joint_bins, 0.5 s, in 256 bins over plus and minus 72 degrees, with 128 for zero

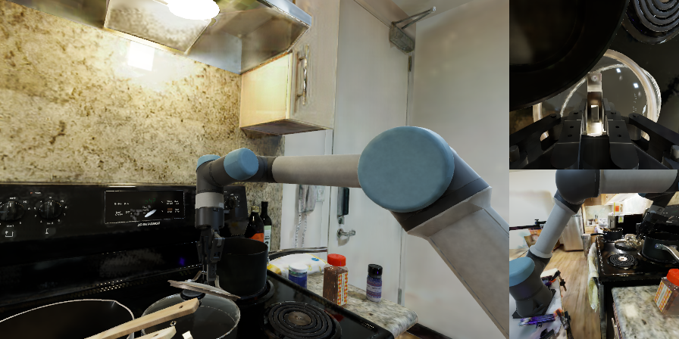R joints -170 -50 51 -73 -80 103, 646 292 80, -32 12 -94, -94 7 33, 16. Camera 75 600 332, 80 -60 1, -60 -80 5

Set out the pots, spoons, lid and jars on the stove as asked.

131 126 125 130 126 130 1
